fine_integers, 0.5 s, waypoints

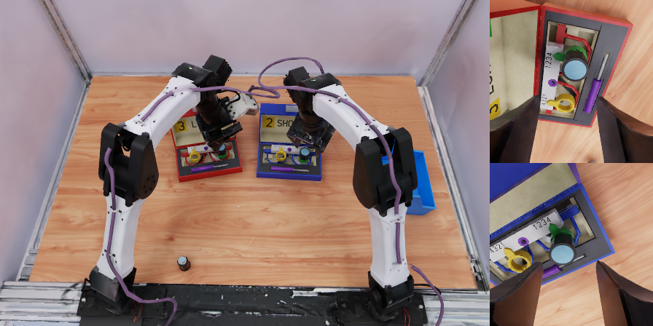R 400 -152 92, 24 -20 -95, -53 -85 5, 55. L 416 107 104, 11 -24 -96, -93 -38 -2, 56. Camera -184 -10 942, 53 3 -85, 3 -100 -2
39961,-15240,9162,28699,-8060,4306,5541,41560,10670,10375,24750,-16724,3464,5577

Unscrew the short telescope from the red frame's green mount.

40786,-15176,10221,28757,-8294,4840,5580,41877,8897,9603,20481,-20198,3478,5612
